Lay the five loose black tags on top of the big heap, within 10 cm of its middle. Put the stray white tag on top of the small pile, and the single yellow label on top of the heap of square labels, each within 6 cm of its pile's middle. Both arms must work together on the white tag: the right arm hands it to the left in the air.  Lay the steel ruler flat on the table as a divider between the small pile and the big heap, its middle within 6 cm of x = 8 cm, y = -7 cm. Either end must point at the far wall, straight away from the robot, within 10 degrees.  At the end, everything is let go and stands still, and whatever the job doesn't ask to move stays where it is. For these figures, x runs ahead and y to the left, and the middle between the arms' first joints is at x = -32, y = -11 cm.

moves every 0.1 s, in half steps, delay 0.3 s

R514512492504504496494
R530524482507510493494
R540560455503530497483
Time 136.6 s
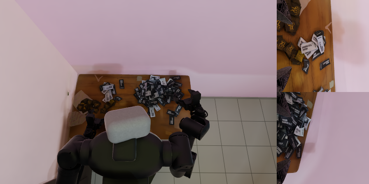C572 R573752337481558579597497525093e559744219 L432786312512557581599499486092e412715181

R541578438500544500486e471440372
R522586423491552506482
R510584421484554510488
R488574428483552514488
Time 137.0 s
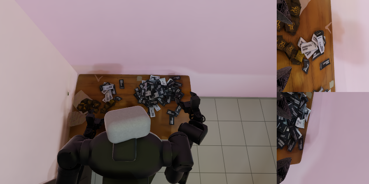C572 R578755335491554584599492515086e551742210 L432786312512557581599499486092e412715181

R484568432481552512492e502468462
R480558442483546511491
R480554450484542512494
R481542463489534511494e500500500
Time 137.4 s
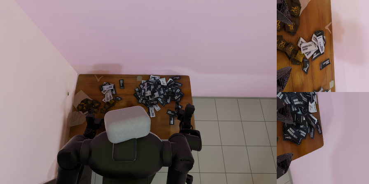C572 R582772319524561575596498471065e549730191 L432786312512557581599499486092e412715181

R485534473489524508500e506502503
R490518484493510504500
R496506499
hold
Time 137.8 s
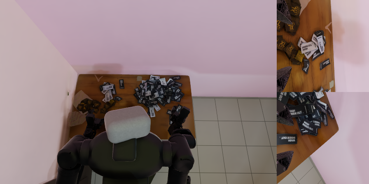C572 R580782310539570560584500445058e548729189 L432786312512557581599499486092e412715181

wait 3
R503528506500498500500
R507554510500494500500
R511588514497490500500e555500508
R515606519499490499500e563506519
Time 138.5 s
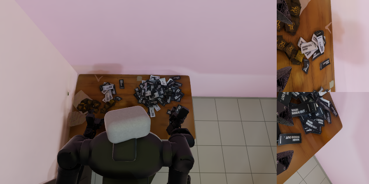C572 R579784309539572558582500443056e550729190 L432786312512557581599499486092e412715181

R511592514497492500500
R506566509
R504526510
R500508503e518498505
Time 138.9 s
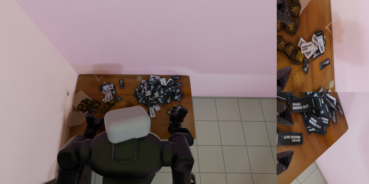C572 R582800313536571560585500448056e558730192 L432786312512557581599499486092e412715181

Re520496500
hold
R500504497
hold
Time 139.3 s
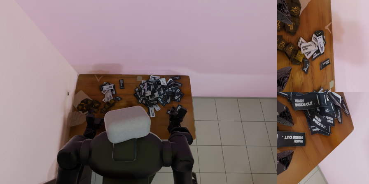C572 R582806314535572560586500449056e560731194 L432786312512557581599499486092e412715181

hold
hold
hold
R501510501
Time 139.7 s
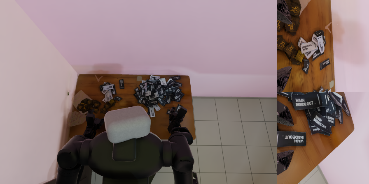C572 R582806314535572560586500449056e561731194 L432786312512557581599499486092e412715181

R503520503
R503524506
R503522509e538498513
R503522509e545496515
R503524506
R499516501500500500471
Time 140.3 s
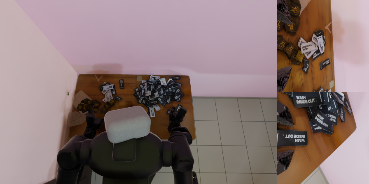C572 R583809315536572559586500448056e562732196 L432786312512557581599499486092e412715181

R500504503500500500471
R497502500500500500477e521496505
R496504499499500501488e520494503
R497506497500498500488
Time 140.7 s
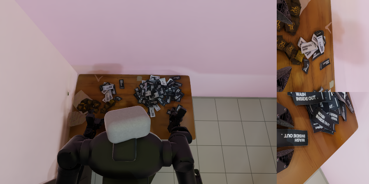C572 R584813315536572560586500448050e566732198 L432786312512557581599499486092e412715181

R497504497500498500488
R497504497
R497504497
R497504497
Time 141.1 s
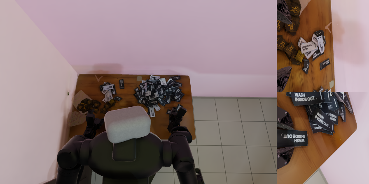C572 R584812316536571560586500448039e569731198 L432786312512557581599499486092e412715181

R497504497
R497504497
R497504497
R497504497
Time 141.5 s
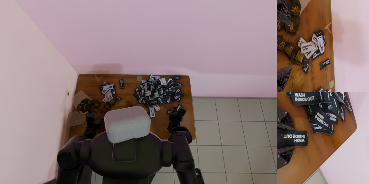C572 R584812316536571560586500448039e569731198 L432786312512557581599499486092e412715181

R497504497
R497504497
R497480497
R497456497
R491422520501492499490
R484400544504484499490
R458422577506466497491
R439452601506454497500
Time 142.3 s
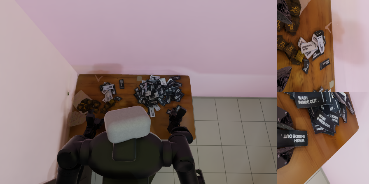C572 R582809314534573559586500450037e571730198 L432786312512557581599499486092e412715181

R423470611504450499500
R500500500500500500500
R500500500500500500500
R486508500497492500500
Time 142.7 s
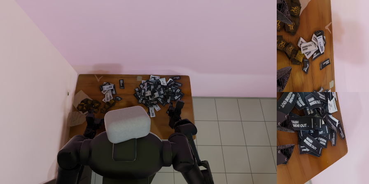C572 R571798327518574565596500473027e580730205 L432786312512557581599499486092e412715181

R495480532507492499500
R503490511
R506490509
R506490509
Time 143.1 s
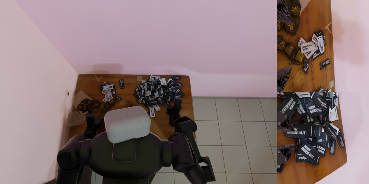C572 R568799329515574565597500478027e582730208 L432786312512557581599499486092e412715181

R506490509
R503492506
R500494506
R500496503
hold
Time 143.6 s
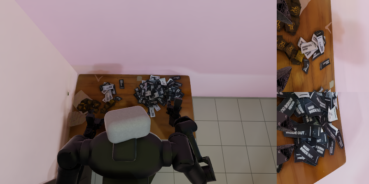C572 R569799329515574566598500478027e583730209 L432786312512557581599499486092e412715181

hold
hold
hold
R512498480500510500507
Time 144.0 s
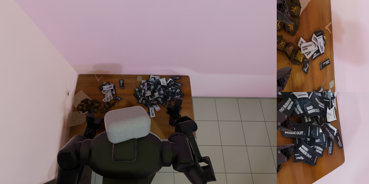C572 R569798330515573566598500478027e582730208 L432786312512557581599499486092e412715181

R523498461501520499507
R538500427503536500521
R547498405503546500518
R539502411500538500519
R526504435500526500511
R515502466500514500507
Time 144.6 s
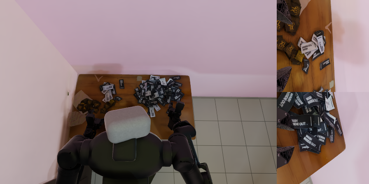C572 R574797324525571566594500465036e578729201 L432786312512557581599499486092e412715181

R503504486
hold
hold
hold
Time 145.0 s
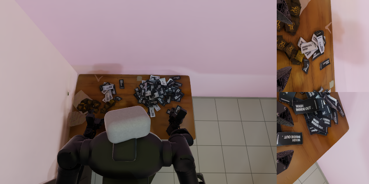C572 R580797311537571560585500447055e569725191 L432786312512557581599499486092e412715181

R503526503
R503552506499498501500
R503570506
R506572509
R504556507e510514524
R501538504e517508520
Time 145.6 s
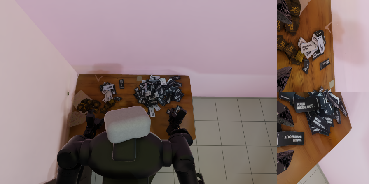C572 R580803311537571560585501447056e569727193 L432786312512557581599499486092e412715181

R500518503499498499471
R497508500497498500471
R500502500497498500477
R499504496499498501488
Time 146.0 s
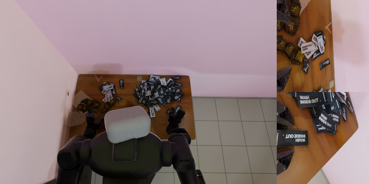C572 R581812313537571560585501447053e570729196 L432786312512557581599499486092e412715181

R499504496500500500488
R499504496499500499488
R500504497
R499504499
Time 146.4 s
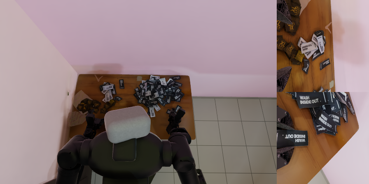C572 R581812313536571560585501448039e571729197 L432786312512557581599499486092e412715181

R499504499
R500504497
R500504497
R500504497
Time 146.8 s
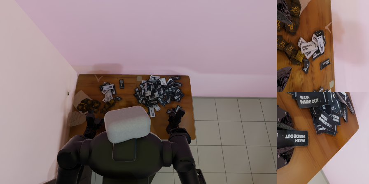C572 R581812313537571560585500448039e571729197 L432786312512557581599499486092e412715181

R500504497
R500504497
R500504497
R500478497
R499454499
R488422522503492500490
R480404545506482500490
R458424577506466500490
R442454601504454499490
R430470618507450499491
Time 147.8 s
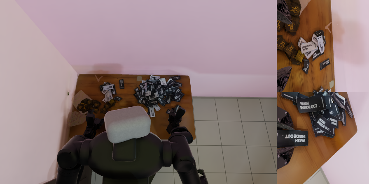C572 R578804314533573559588500452039e574728197 L432786312512557581599499486092e412715181

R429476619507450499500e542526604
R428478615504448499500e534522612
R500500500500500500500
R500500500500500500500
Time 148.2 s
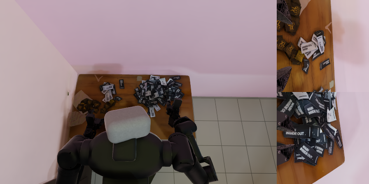C572 R566798331512573567598500482028e585729209 L432786312512557581599499486092e412715181

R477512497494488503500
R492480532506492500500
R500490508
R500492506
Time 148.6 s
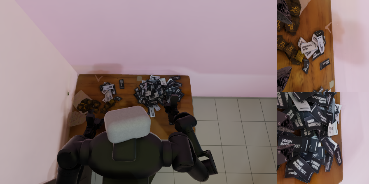C572 R560800336503575566600501495028e587731216 L432786312512557581599499486092e412715181

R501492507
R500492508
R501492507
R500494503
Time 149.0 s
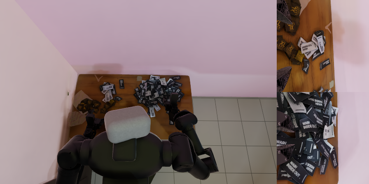C572 R560799338502574567600501497028e588731219 L432786312512557581599499486092e412715181

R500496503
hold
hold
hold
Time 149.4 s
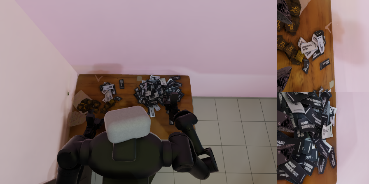C572 R560798339502574568600501497028e588731218 L432786312512557581599499486092e412715181

R509498480501498499504
R520498461
R538502421501494499514
R550500396501490499513
R558506376499488499520
R557504378499490499514e499400398
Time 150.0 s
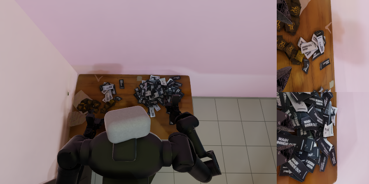C572 R562797334501572570600501498031e590726213 L432786312512557581599499486092e412715181

R547506402497494497514e486428422
R534506428499498499508
R517500466500498500505
R510506482
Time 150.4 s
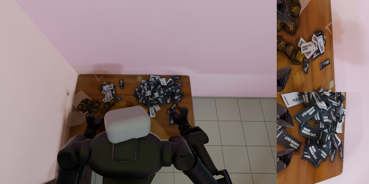C572 R571796316495570571600501506050e594710196 L432786312512557581599499486092e412715181

R504502496
R500504497
R500504497
R500502497
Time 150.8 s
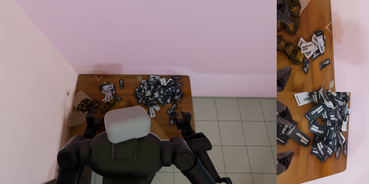C572 R575796308495570571600500508057e592704190 L432786312512557581599499486092e412715181

R501502499
hold
R499502504499512499500
R497502511499522499500
R483500525501540501500
R481500532501554501500
R468500536503556506500
R473498541504554504500
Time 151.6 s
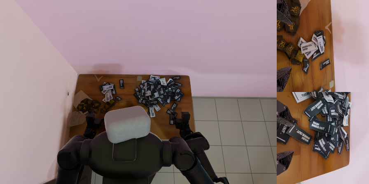C572 R576797308505572569600498495057e588708190 L432786312512557581599499486092e412715181

R477498531503542503500e415574530
R481500524501530501500e444550529
R493500513501514501500
R491500508
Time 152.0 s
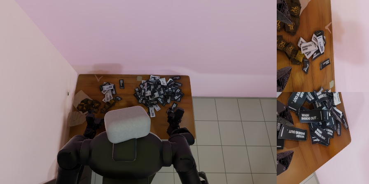C572 R574798312529572563592498460057e573724192 L432786312512557581599499486092e412715181

hold
hold
hold
R503524509
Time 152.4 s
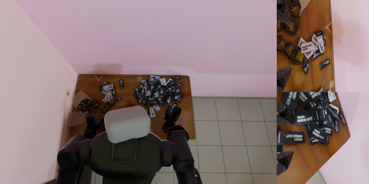C572 R572798315536572560586500449057e566730195 L432786312512557581599499486092e412715181

R505548517500502500500
R507564518497502500494
R505566523499502501494e508522537
R505550517500502500495e517514531
R504536510
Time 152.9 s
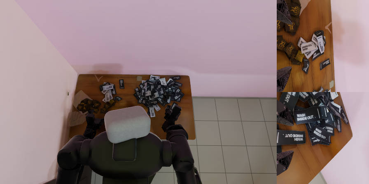C572 R573804317536572560586500448057e566732198 L432786312512557581599499486092e412715181

R501516504
R500506500
R499506496
R499506496
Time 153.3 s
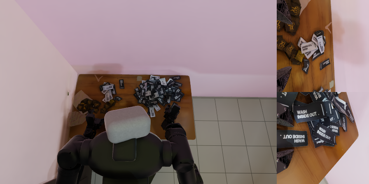C572 R574813321537571559585500447052e567735203 L432786312512557581599499486092e412715181

R499506496
R499506496
R499506496
R497506497
R497506497
R497506494
R497506494
R497506494
R497506494
R497504494499500501476
R497504494499500501476
R497502494499498501481
R496502496499498501490e511498503
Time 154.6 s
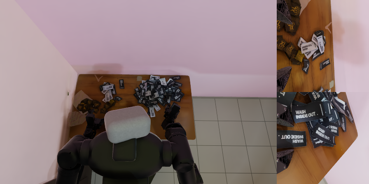C572 R574813321537571560585500447052e567735203 L432786312512557581599499486092e412715181

R496502496499500501490
R496502496499500501490
R494502497
R496502499
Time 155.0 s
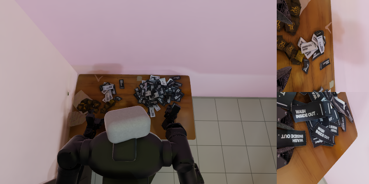C572 R574812321537571560585500448039e568735203 L432786312512557581599499486092e412715181

R496502499
R496502499
R496502499
R496502499
R496502499
R496502499
R496502499
R496474499
R496448499
R488414528504486499490
R477400556504474499490
R458424588506456497490
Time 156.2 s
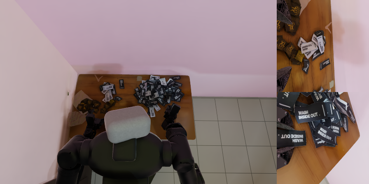C572 R573811319536573558585500448039e570734204 L432786312512557581599499486092e412715181

R445450615507442499490
R439472618504436499490
R440472619507438499490e559498618
R446488605506446500490e538498605
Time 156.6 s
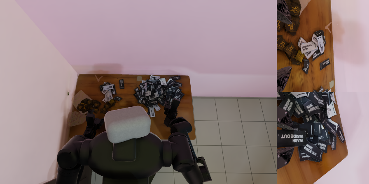C572 R567799327524573564594500465039e578733208 L432786312512557581599499486092e412715181

R456502590504456499490
R477518553503476497490
R494524525504492499490
R496516507503498500517
